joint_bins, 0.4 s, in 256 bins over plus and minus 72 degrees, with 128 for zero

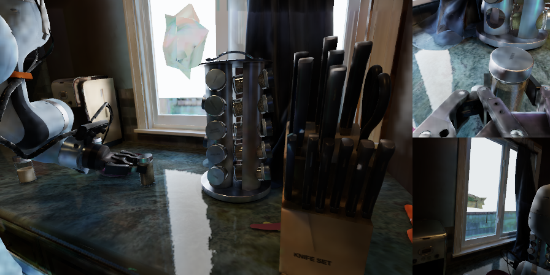R joints 42 25 -4 -149 -79 107 -7, 383 8 57, 46 -84 -29, -87 -49 1, 44. Camera -47 -405 278, 88 42 -24, 42 -91 -4

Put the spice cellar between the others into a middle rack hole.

128 128 128 128 128 128 128 11
